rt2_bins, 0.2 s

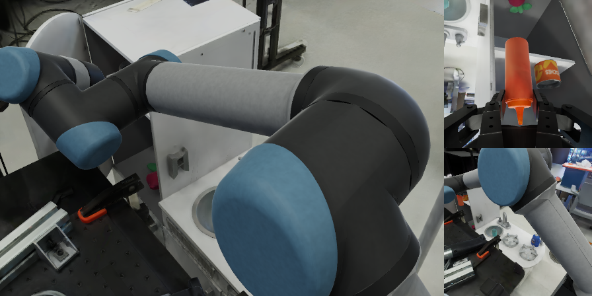R 833 136 347, 41 -65 -64, 89 45 11, 31. Camera 118 403 914, 58 -41 -70, -58 -81 0

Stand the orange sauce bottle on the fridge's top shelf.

0 137 125 124 126 127 124 255
